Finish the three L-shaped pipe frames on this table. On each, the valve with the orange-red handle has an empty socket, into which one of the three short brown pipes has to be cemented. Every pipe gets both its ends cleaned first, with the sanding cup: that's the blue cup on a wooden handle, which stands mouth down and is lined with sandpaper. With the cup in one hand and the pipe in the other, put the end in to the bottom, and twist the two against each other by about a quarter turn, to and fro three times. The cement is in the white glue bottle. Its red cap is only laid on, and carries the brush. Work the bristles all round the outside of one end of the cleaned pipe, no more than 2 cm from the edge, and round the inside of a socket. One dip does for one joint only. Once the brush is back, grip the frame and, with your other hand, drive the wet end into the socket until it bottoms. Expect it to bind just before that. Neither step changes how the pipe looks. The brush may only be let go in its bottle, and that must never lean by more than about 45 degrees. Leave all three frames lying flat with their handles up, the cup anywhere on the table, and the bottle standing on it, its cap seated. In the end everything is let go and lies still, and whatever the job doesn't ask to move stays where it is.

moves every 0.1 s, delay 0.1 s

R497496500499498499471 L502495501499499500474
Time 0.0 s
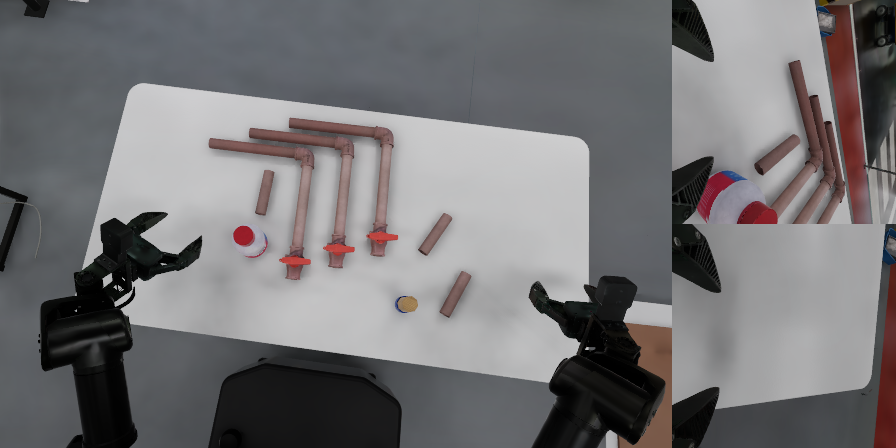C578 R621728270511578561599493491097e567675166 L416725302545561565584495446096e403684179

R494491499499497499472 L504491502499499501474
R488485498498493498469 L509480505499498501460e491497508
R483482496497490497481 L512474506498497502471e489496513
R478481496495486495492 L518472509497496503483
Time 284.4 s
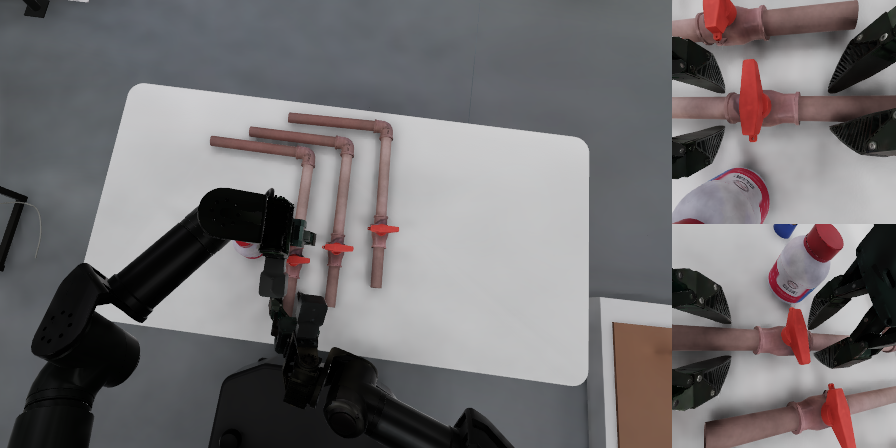C578 R471735262482577561595531490038e559675181 L474735292506600508401505512039e413647239

R505478483500500500511 L500470499500500499511
R506469479500499501519 L499459499500500499519
R507464477499499501514 L500452499500500499514
R506466480500500500510 L501455501501500499510
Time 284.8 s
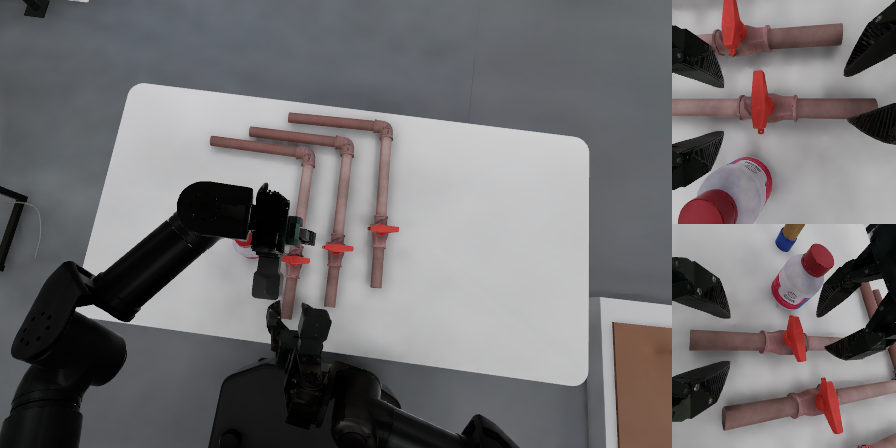C578 R473725255481577561595531490053e563674179 L474723291506600506401505512053e409645239

R504470484e505500490 L501462501
R502479488e502502491 L500473501
R502485492 L500480501
R501494495 L500490501
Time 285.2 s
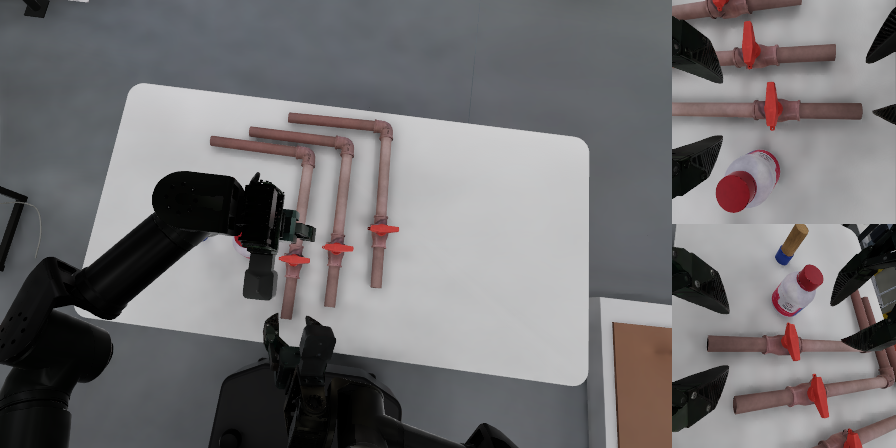C578 R475714250482577561595531490059e565674176 L473710291507600507401506512060e405642240

R500499497 L501495501e498494502
R501501498 L501498501e498495502
L501498501
hold
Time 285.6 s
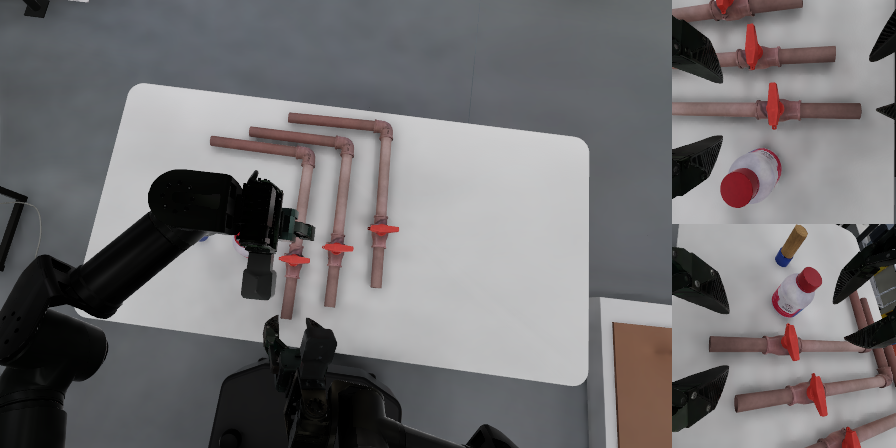C578 R475713249482577561595531490059e566674176 L473708291507600507401506512060e405641240

L501499501
L501499500
hold
hold
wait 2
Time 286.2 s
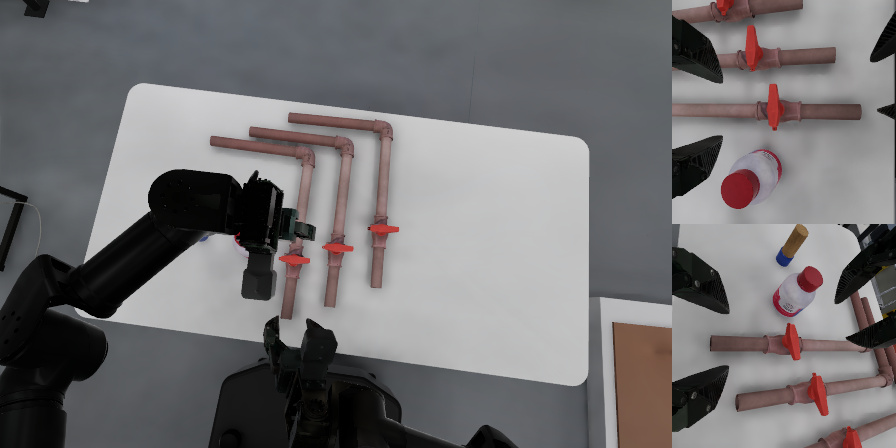C578 R475713249482577561595531490059e566674176 L474708291507599507401506512060e405641241

hold
hold
hold
hold
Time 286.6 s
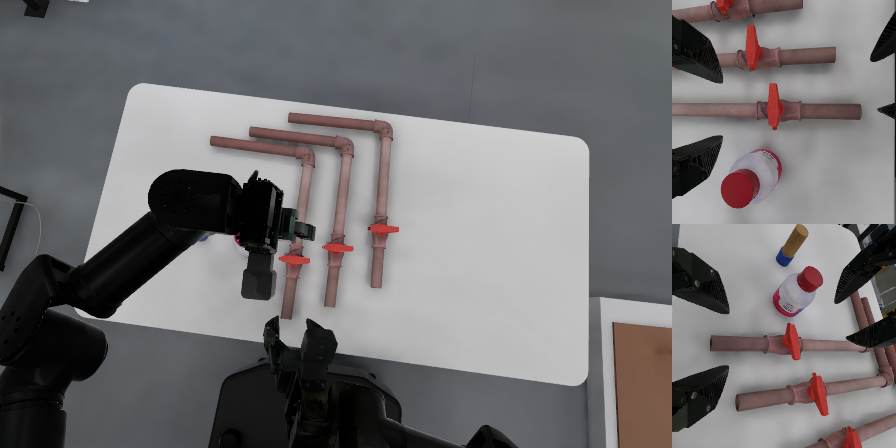C578 R475713249482577561595531490059e566674176 L473708291507599507401506512060e405641241

hold
hold
hold
hold
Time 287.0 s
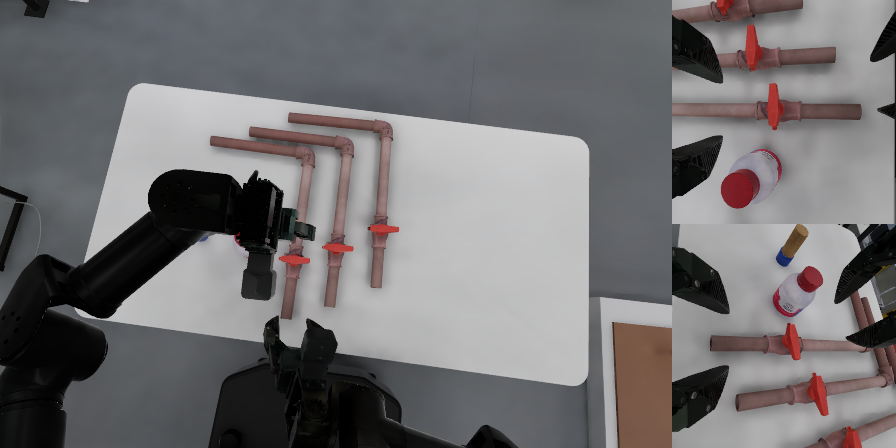C578 R475713249482577561595531490059e566674176 L473708291507599507401506512060e404641241

hold
hold
hold
hold
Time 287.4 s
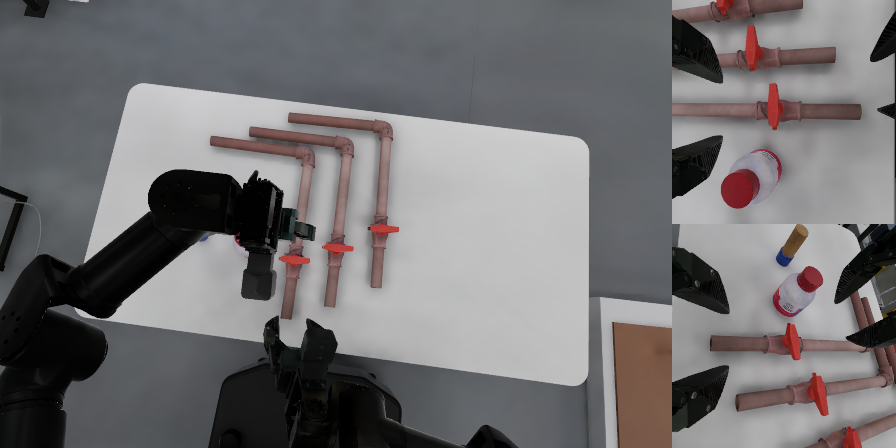C578 R475713249482577561595531490059e566674176 L473708291507599507401506512060e404641241

done
